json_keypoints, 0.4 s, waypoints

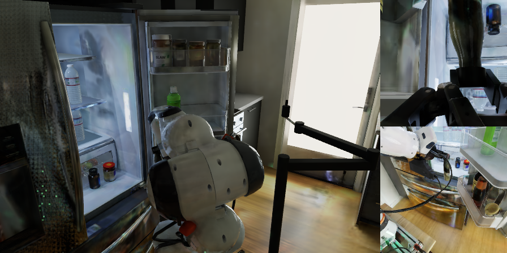R 426 -206 301, 87 -9 -49, 10 100 -2, 32. Camera -406 456 789, 65 -68 -34, -72 -69 0
{"arm": {"points": [322.1, -194.6, 359.2, 423.8, -231.3, 300.9, 428.7, -179.9, 300.1]}}

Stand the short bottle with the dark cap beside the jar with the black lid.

{"arm": {"points": [462.9, -128.5, 324.3, 564.9, -126.7, 260.4, 562.5, -106.3, 260.4]}}
